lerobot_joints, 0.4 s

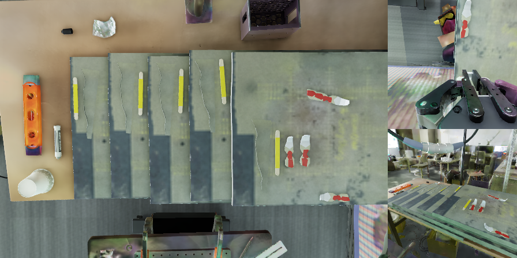R joints -26 16 -28 -107 8 121 29, 373 -493 235, -1 -1 -100, 100 5 -1, 14. Camera 614 9 1046, -6 -1 -100, 2 -100 1
{"j1.pos": -26.5, "j2.pos": 15.6, "j3.pos": -28.5, "j4.pos": -106.7, "j5.pos": 8.2, "j6.pos": 121.0, "j7.pos": 28.6, "grip.pos": 16}

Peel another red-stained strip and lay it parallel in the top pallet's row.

{"j1.pos": -24.8, "j2.pos": 13.7, "j3.pos": -25.4, "j4.pos": -108.9, "j5.pos": 7.5, "j6.pos": 121.8, "j7.pos": 13.5, "grip.pos": 0}
